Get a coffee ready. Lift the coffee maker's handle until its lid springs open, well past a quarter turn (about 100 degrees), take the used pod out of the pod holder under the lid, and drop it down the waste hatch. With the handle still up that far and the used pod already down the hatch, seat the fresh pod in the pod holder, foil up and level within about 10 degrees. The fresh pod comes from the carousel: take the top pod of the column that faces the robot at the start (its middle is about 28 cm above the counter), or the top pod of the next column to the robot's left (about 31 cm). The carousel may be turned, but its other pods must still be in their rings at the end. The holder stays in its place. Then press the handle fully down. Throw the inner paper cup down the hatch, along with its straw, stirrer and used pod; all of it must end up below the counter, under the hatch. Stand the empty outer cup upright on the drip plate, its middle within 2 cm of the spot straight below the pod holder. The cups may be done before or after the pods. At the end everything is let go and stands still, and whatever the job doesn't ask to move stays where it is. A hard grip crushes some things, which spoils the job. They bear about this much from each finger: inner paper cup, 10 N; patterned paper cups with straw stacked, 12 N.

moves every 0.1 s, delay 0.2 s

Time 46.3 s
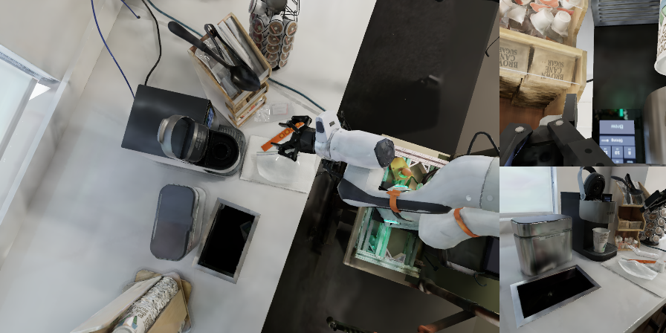C584 R521728306432567531460501409064e655643245

R524480589507518512500
R520483591507518512500
R515485594507517512500
R513486597508517512500
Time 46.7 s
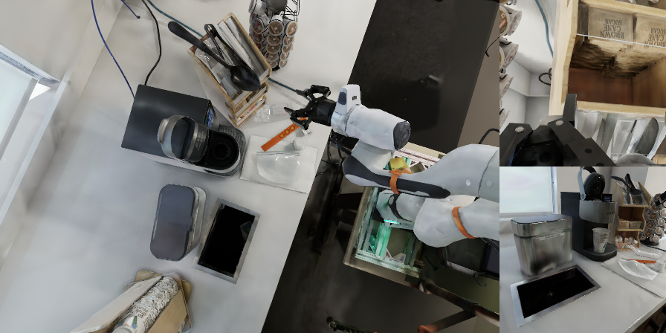C584 R531722332433557548443501418064e653643245

R510487592508516511500
R508488586508514510500
R504489572507511508500
R502490561506509507500
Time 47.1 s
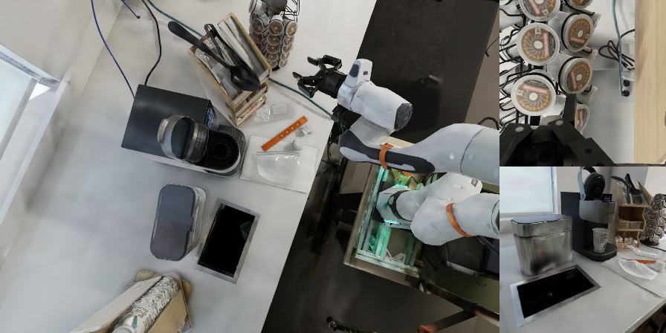C584 R539718358438547563430501429064e644644252

R499491544505507506500
R497491531504505506500
R495492519503503505500
R496492512502502504500
